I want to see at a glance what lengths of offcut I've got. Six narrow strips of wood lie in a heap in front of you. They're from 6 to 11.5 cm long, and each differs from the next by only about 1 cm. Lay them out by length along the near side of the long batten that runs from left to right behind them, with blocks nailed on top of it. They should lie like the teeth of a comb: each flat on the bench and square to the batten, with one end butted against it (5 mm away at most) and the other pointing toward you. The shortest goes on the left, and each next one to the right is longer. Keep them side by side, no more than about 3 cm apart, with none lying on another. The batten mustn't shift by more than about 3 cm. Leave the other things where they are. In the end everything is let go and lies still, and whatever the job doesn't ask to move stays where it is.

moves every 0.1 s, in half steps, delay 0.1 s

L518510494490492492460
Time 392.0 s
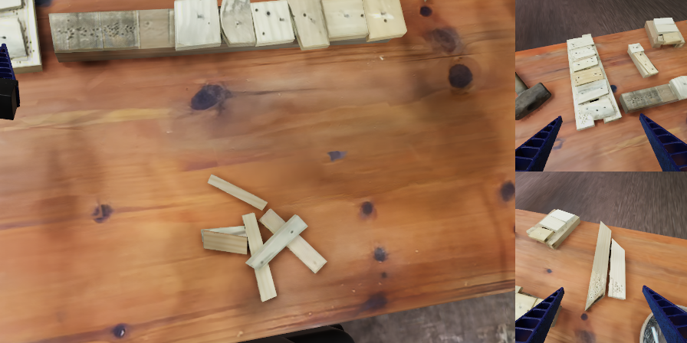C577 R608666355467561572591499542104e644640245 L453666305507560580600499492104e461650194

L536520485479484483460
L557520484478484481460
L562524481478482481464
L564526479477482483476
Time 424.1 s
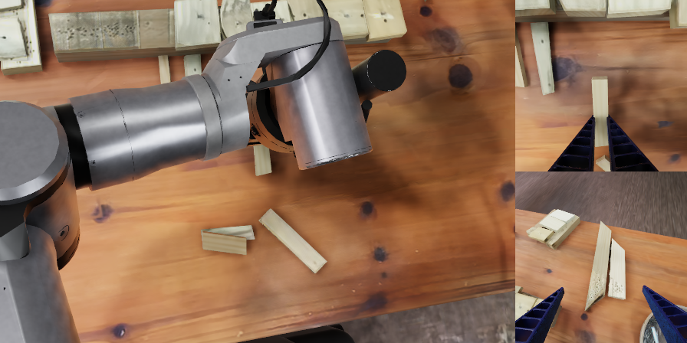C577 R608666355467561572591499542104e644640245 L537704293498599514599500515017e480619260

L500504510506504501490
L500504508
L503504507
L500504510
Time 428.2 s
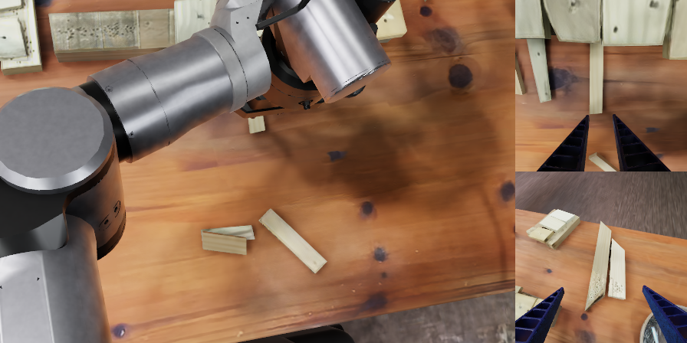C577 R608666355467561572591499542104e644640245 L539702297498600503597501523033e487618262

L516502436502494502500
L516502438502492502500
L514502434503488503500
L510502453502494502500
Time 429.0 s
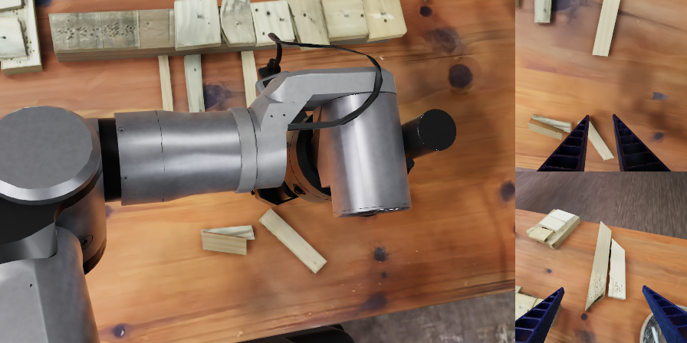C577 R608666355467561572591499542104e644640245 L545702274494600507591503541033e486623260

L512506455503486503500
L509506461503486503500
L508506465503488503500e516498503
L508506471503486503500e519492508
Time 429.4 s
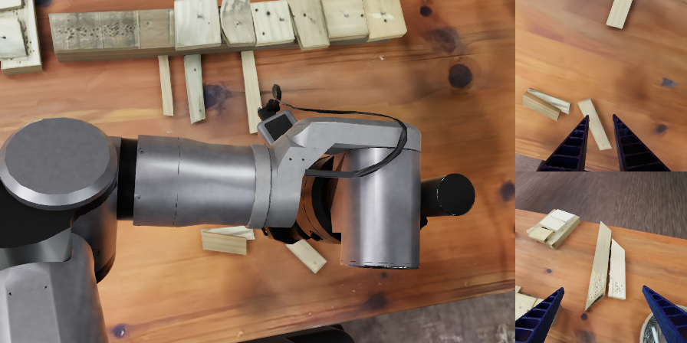C577 R608666355467561572591499542104e644640245 L547703266491599509585503552033e488625259

L507506477505486503500
L505508479505486503500
L503506484502494502500
L503504488502494502500e512486509
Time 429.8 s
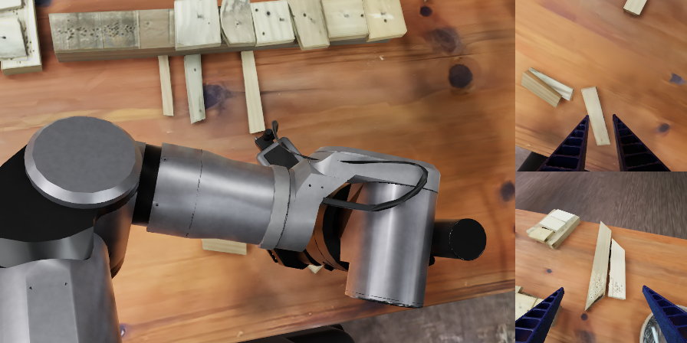C577 R608666355467561572591499542104e644640245 L549704262489599511580502560033e491625260

L501506488503488503500e514482511
L502504492502494502500
L502504492502492500500
L502506492504488501500
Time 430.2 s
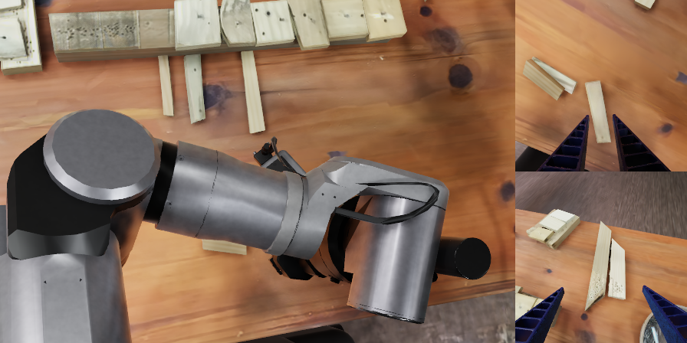C577 R608666355467561572591499542104e644640245 L549705260487598513575501566033e493623261

L502506490502492502500e513490507
L502504490504490501500e515486507
L501504496506486501500
L501504494502494502500
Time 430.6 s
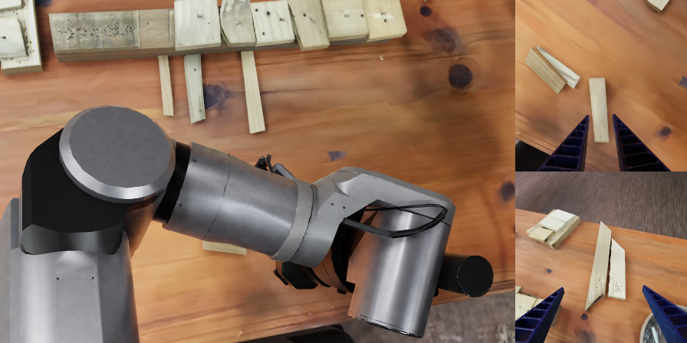C577 R608666355467561572591499542104e644640245 L549706258486598514568500573033e495622261

hold
hold
hold
hold
hold
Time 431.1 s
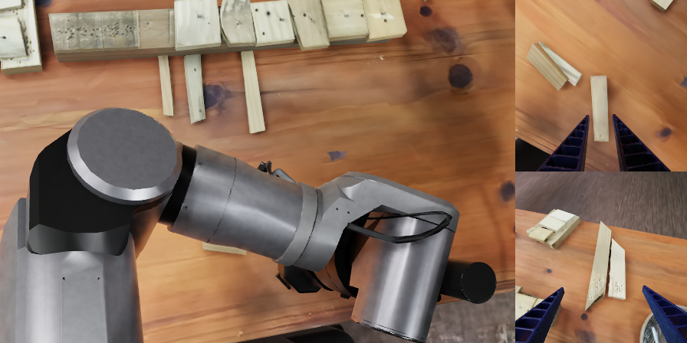C577 R608666355467561572591499542104e644640245 L550706258485598514568500573033e496623261

hold
L498506500
L498510500500498500500
L500512500
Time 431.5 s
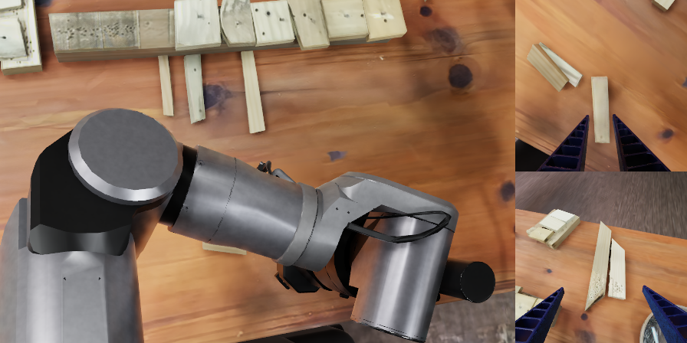C577 R608666355467561572591499542104e644640245 L549707258484598514568500573033e496623261

L500512500
L500512502500496500500e503492505
L500510502e505488505
L499508504
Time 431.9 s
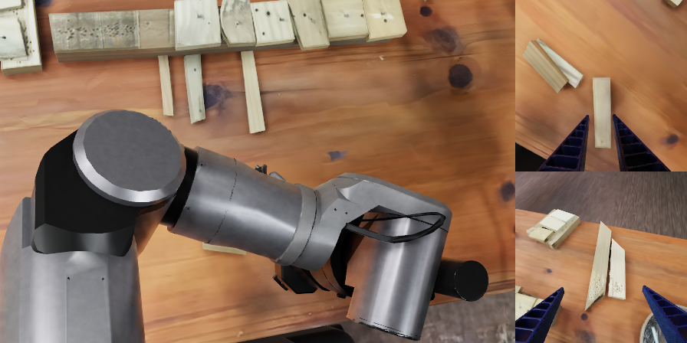C577 R608666355467561572591499542104e644640245 L549709258484598513567501575033e496623261

L500508500
L502506500
hold
hold
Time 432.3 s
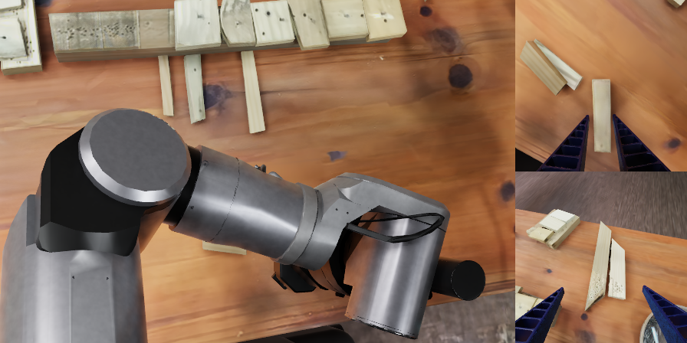C577 R608666355467561572591499542104e644640245 L549711258484598513567501575033e497623261

hold
L502500500500500498467
L500500500500500498467
L498500500500500500480
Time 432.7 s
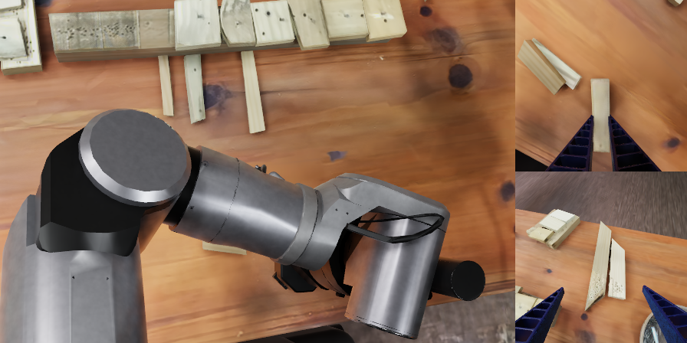C577 R608666355467561572591499542104e644640245 L549711258485598514567500575021e497623261

L500500502500500500480
L500498502500500500480
L500496500
L500474502
L497452503
L485448530502510498490
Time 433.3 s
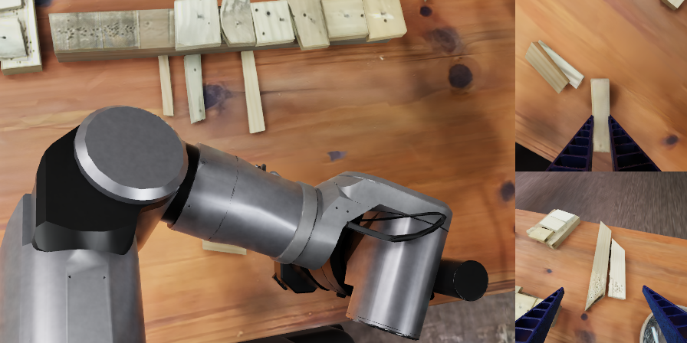C577 R608666355467561572591499542104e644640245 L549706258484598513566501575021e494620262

L471452551500518498490
L462472561500518500490e456454513
L464492562502516500490e460468506
L469500550502512500490
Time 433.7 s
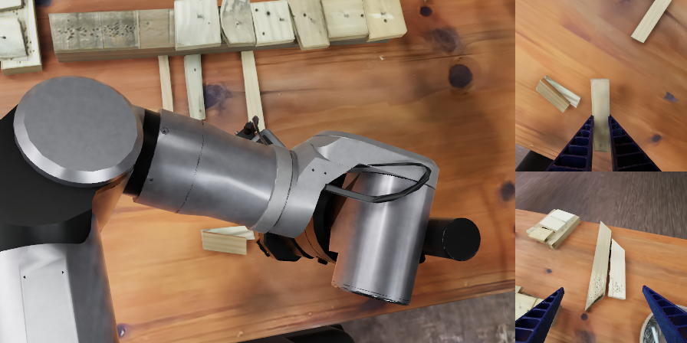C577 R608666355467561572591499542104e644640245 L542700269486598515576500565021e487613264

L469504550500514500490
L465506558500518500490
L463508557502518500490
L469508550502518500490
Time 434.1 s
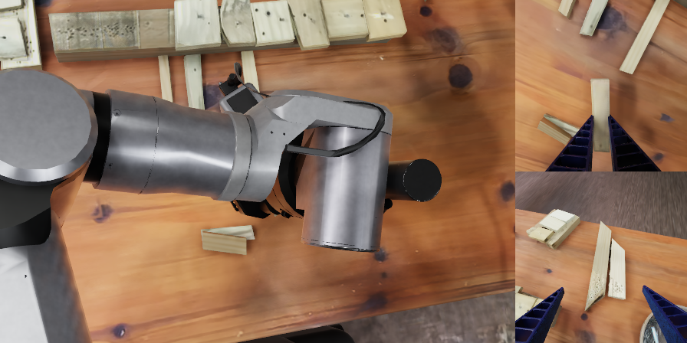C577 R608666355467561572591499542104e644640245 L535701280489598517584500554020e481610264

L474508543500518500490
L477510540500520500490
L482510535500520500490e485506493
L483510531502518500490e487508493
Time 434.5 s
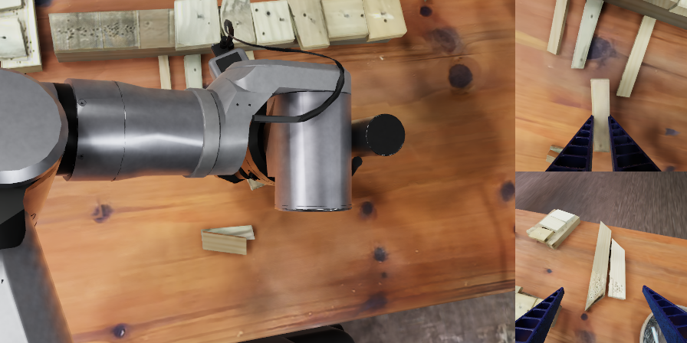C577 R608666355467561572591499542104e644640245 L531704288492598519592500539020e477609263

L488510526502518500490
L489510522500518500490
L493506513500510500490
L494506511500510500490
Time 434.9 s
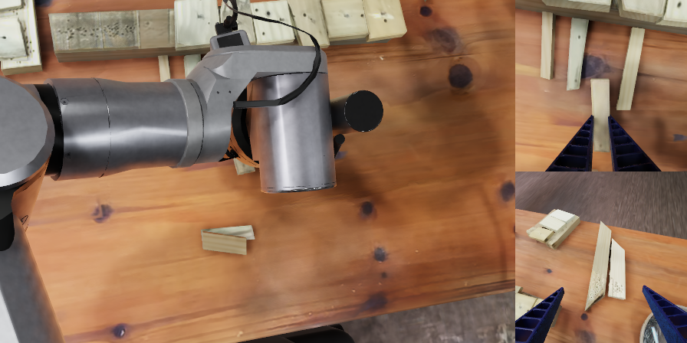C577 R608666355467561572591499542104e644640245 L529705292494598520596500529020e476610262

L495508513500516500490
L494506511500512500490
L494504509500512500490
L494506509500514500490
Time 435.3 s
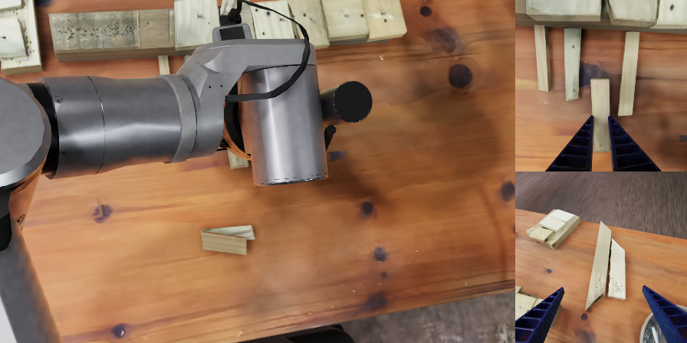C577 R608666355467561572591499542104e644640245 L529707294497598520598500518020e475609262

L494504509500510500490
L496504507
L496506509
L497504505
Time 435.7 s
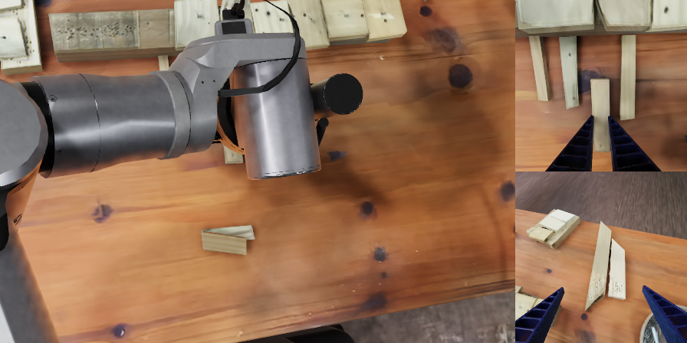C577 R608666355467561572591499542104e644640245 L527707296497598521599500513020e475609262

hold
hold
hold
L499504512
L498506526
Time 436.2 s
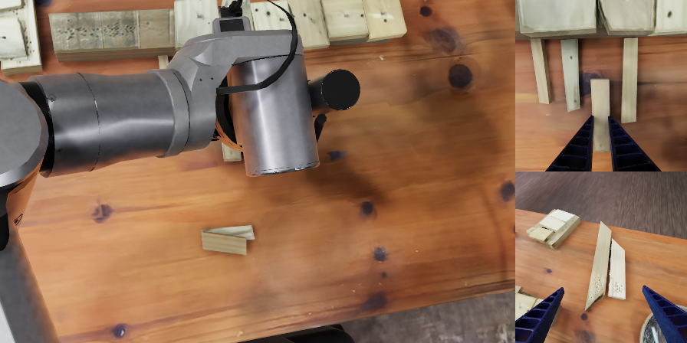C577 R608666355467561572591499542104e644640245 L527708297497598520599500513020e475610262

L496504530
L498502528
L498502526
L499500524
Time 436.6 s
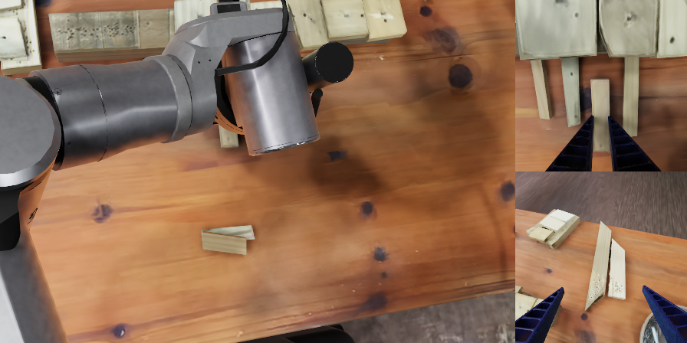C577 R608666355467561572591499542104e644640245 L526709302497598520599500513020e477610263

L501498516
L501498515
L501500515
L501498513
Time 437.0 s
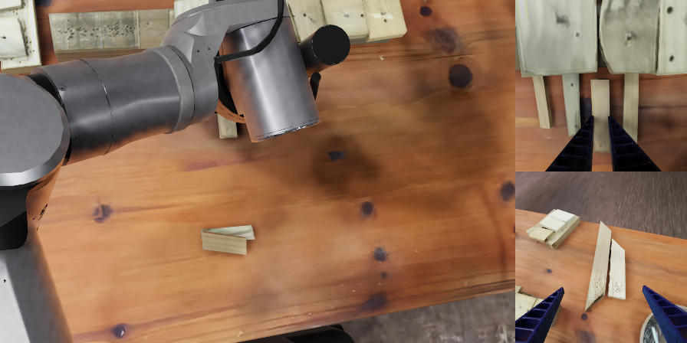C577 R608666355467561572591499542104e644640245 L526710305497598520599500513020e478611263

L502498511
L501500513
L502500511
L502500509
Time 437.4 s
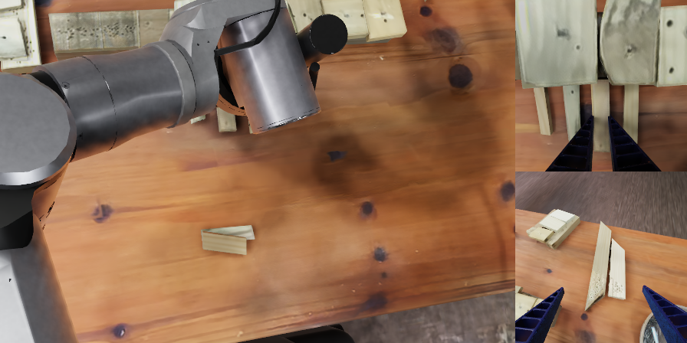C577 R608666355467561572591499542104e644640245 L526710307497598520599500513020e479611263

L502502509
L501502506
hold
hold
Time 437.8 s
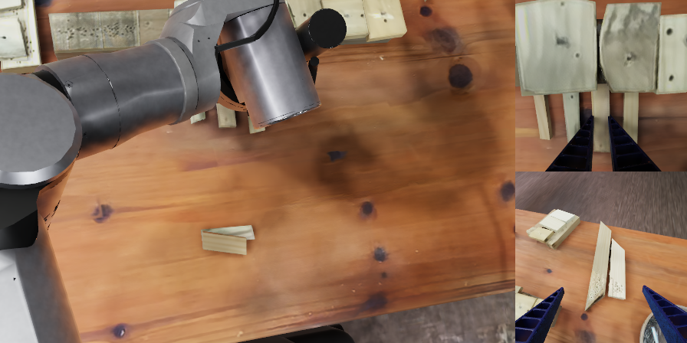C577 R608666355467561572591499542104e644640245 L526710308497598521599500513020e480611263

hold
L502498500500500500514
L502498500500500500514
L500496500500500500511
L500494500
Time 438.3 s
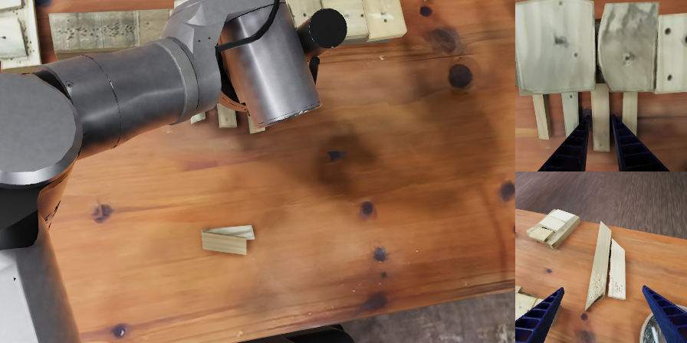C577 R608666355467561572591499542104e644640245 L526710308497598520599500513033e479611263

L498476498
L499458496
L500458482503516497500
L499466465506532493500
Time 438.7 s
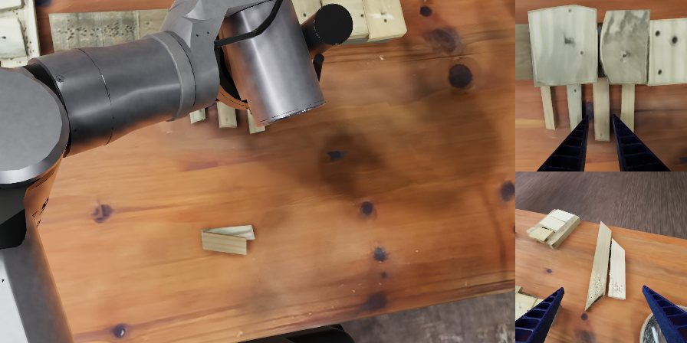C577 R608666355467561572591499542104e644640245 L526704306499598521600499509033e475608263

L498480454506538493500
L499490447506538493500
L498496442505538495500
L496498442505538495500
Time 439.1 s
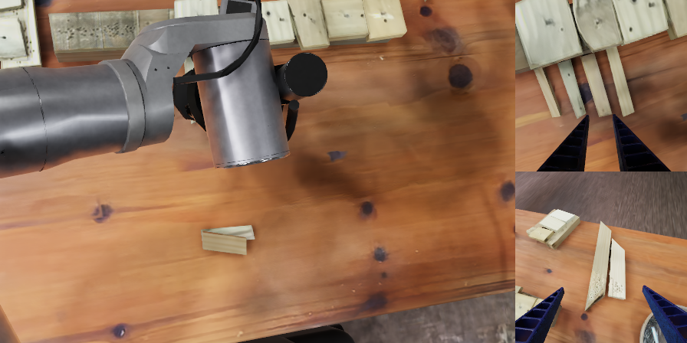C577 R608666355467561572591499542104e644640245 L526701297510596525598494481033e464604259

L498500442503538495500e451506469
L496502442503538495500e454510467
L498500444506536493500
L496500444505536495500
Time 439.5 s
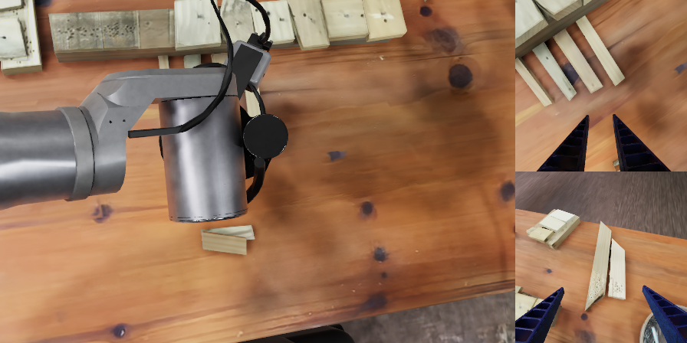C577 R608666355467561572591499542104e644640245 L525700286522595524588492454033e456604253

L496502442503536497500
L498500444505538495500
L495502446505538495500
L495504446503536497500
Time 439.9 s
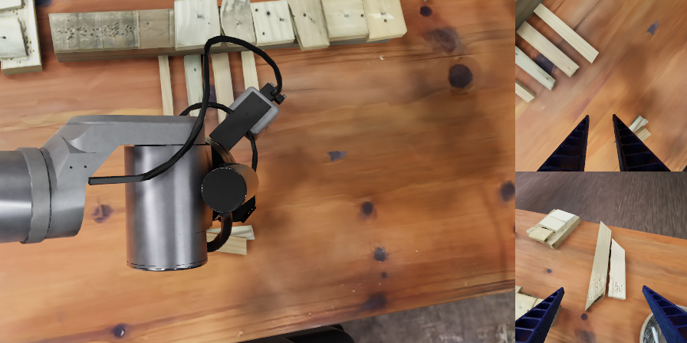C577 R608666355467561572591499542104e644640245 L525701275531593520572491431033e449602248

L496504454504536499500
L497504458505536497500e481500482
L497504465505536497500e483500482
L497506469502536498500
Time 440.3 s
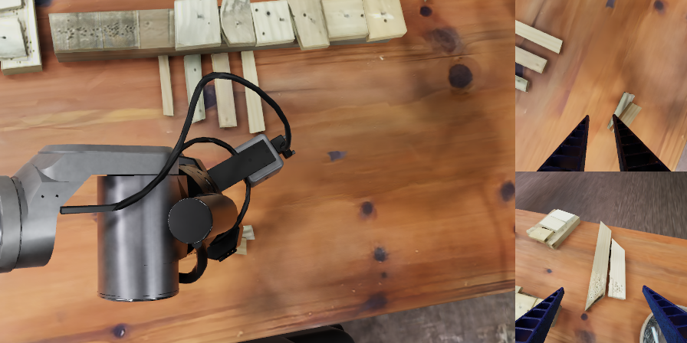C577 R608666355467561572591499542104e644640245 L525702266538592514549493413033e446601245

L498506473504536499500
L494506480506534499500
L495504487502520500500
L496504491502520500500e495506493
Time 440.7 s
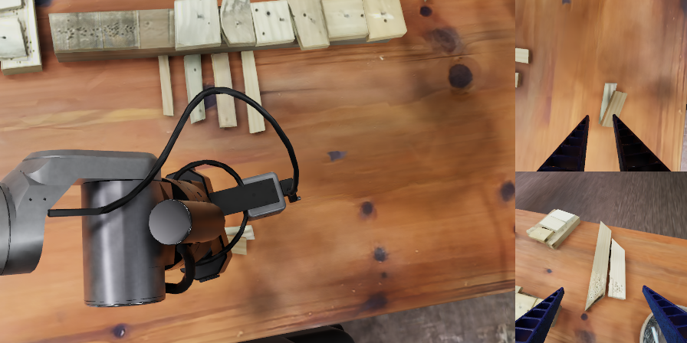C577 R608666355467561572591499542104e644640245 L525703261541591507528495404033e445600244

L498504489504528499500e493508492
L495504493502518498500
L495504495502520500500
L496506491504528501500
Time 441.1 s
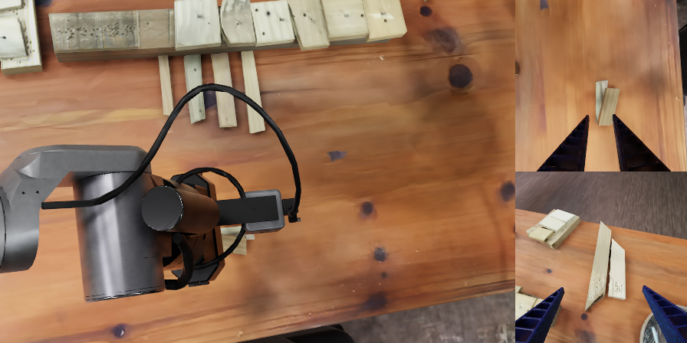C577 R608666355467561572591499542104e644640245 L524703259542591501510497401033e445600244

L499504494504522501500e498508498
L497504493502524500500e499512496
L498504491502532500500
L498504500504518501500
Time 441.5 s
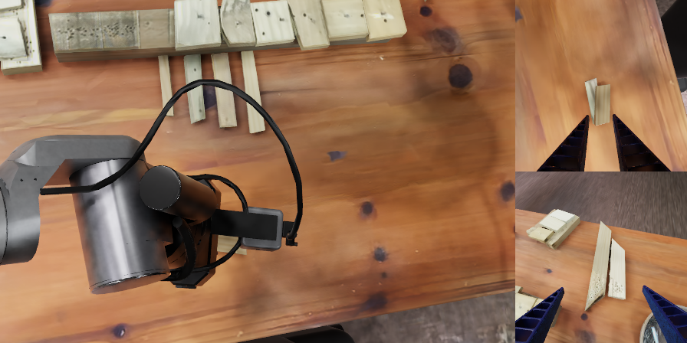C577 R608666355467561572591499542104e644640245 L524704257542591494488499401033e445601244

L500500502
hold
hold
hold
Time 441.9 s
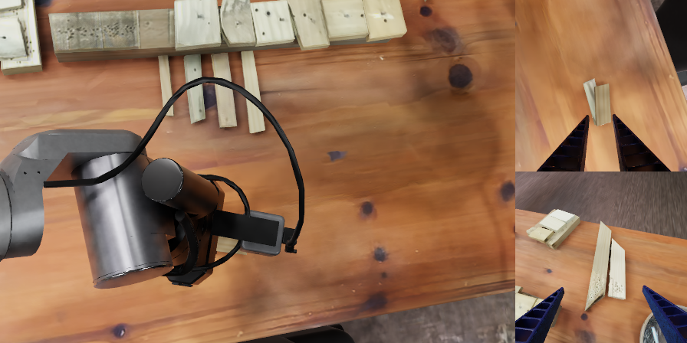C577 R608666355467561572591499542104e644640245 L524704257542591495486500401033e446601245

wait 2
L502504498
L507506497500498500500
L510508494
L507508495498496500500
L507510497e498524491
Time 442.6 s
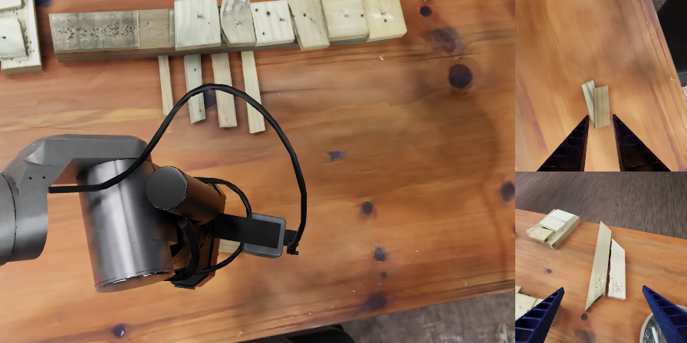C577 R608666355467561572591499542104e644640245 L525706256542591495489500401033e446602245

L504510501e496522489
L504510501
L503510503
L502510502
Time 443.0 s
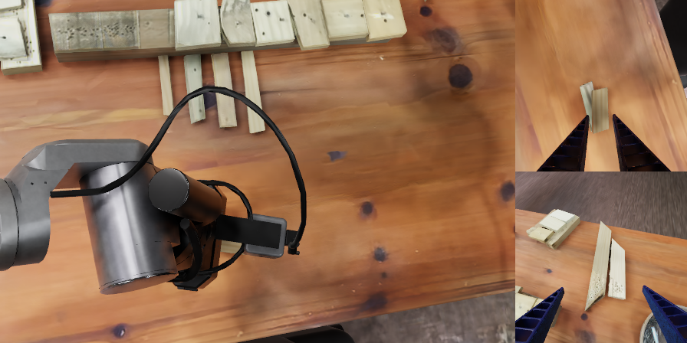C577 R608666355467561572591499542104e644640245 L526708256542591495489499401033e446605244

L502510500
L500508500
hold
hold
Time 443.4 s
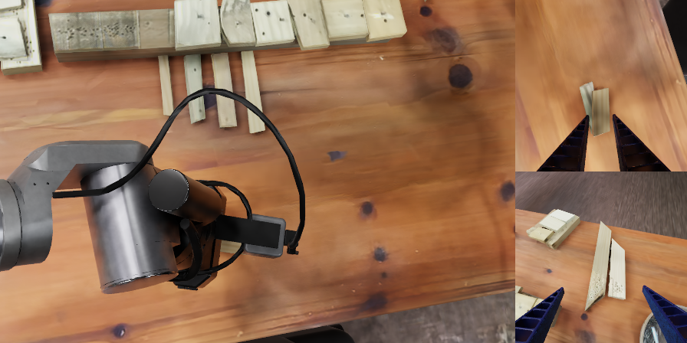C577 R608666355467561572591499542104e644640245 L526709257542591495489500401033e447606244

hold
hold
L502500500500498500467
L502500500500498500467
L502500500500500500479
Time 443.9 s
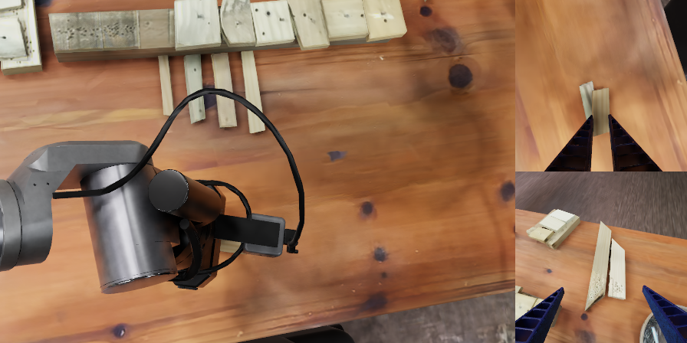C577 R608666355467561572591499542104e644640245 L526709257542591495490500401022e447606244

L500498500500500500479
L500498500500500500479
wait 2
L500498500
L500496500
L497476503
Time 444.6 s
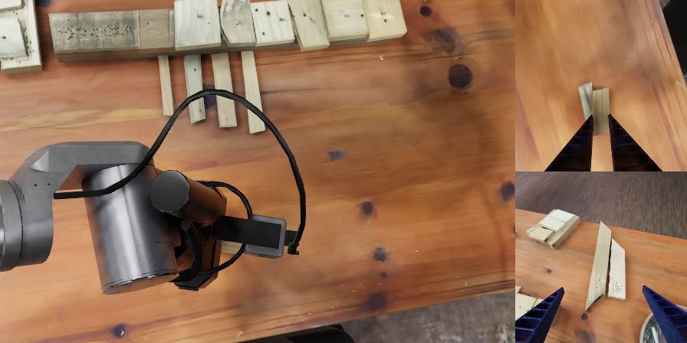C577 R608666355467561572591499542104e644640245 L526709256542591495489499401022e446605244

L497458505
L488456518502484498490
L475464529502468498490
L468478536502464498490
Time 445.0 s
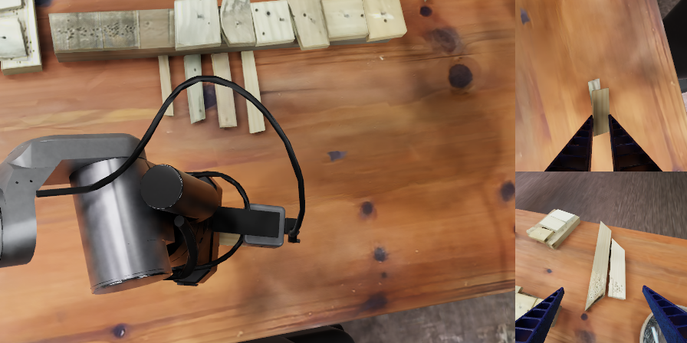C577 R608666355467561572591499542104e644640245 L522701260542591501502500400022e443601241

L467488540502466498490
L465496539502464498490
L462500543502464498490e481508467
L462502543502464498490e484512470
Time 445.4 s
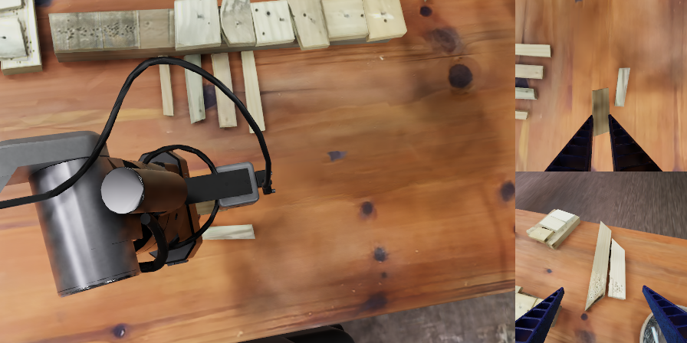C577 R608666355467561572591499542104e644640245 L516699269542590514528502404022e439599235

L460504544502462498490
L460504542500464498490
L460506542500464500490
L462504545502462500490
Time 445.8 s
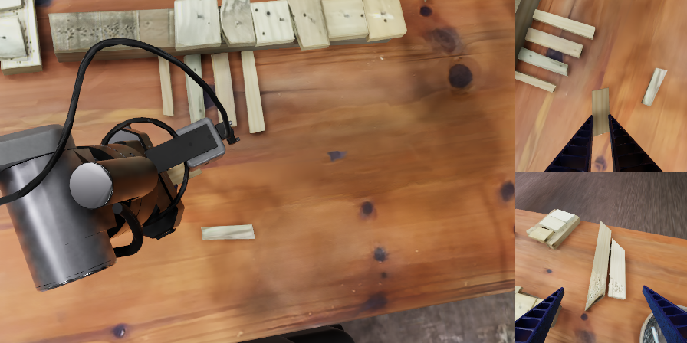C577 R608666355467561572591499542104e644640245 L507700278537589526554502416022e436601231

L460504542502464498490
L460506544502464498490
L460506544500462500490
L467508540500464500490
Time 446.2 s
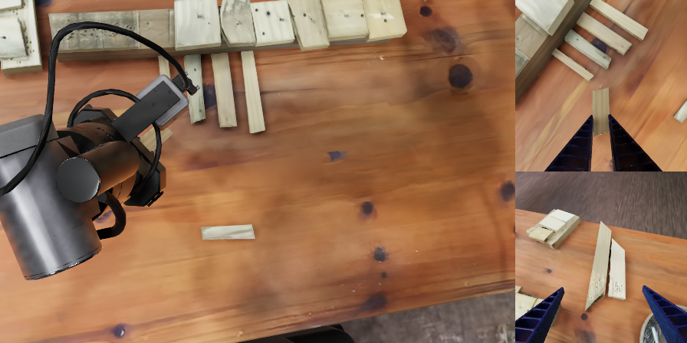C577 R608666355467561572591499542104e644640245 L499700288529589536575502434022e436603229

L471510539502464498490
L474512533500464498490
L477510530500464498490
L482510527500464498490e511538498
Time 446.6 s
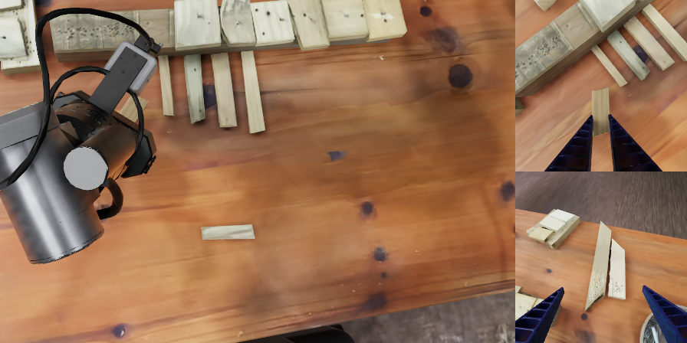C577 R608666355467561572591499542104e644640245 L493702295519588544590502457022e437607230

L485512523500464498490e513542499
L489512520500464498490
L490512516500466500490
L496508509500480500490
